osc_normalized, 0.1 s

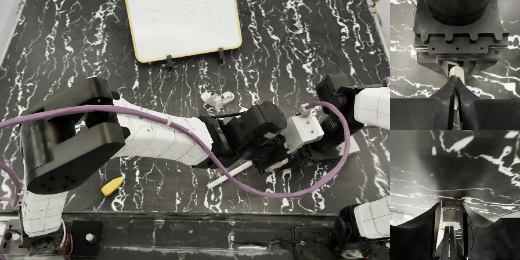R 184 -206 12, -6 26 -96, -96 -27 -1, 26. L 181 -185 49, 22 -78 -59, -96 -26 -1, 0. Camera -108 7 707, 47 0 -88, 2 -100 1

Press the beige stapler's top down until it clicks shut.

[0.000, 0.000, 0.000, 0.000, 0.000, 0.000, 1.00, -0.004, 0.012, 0.026, 0.000, 0.000, 0.000, 1.00]
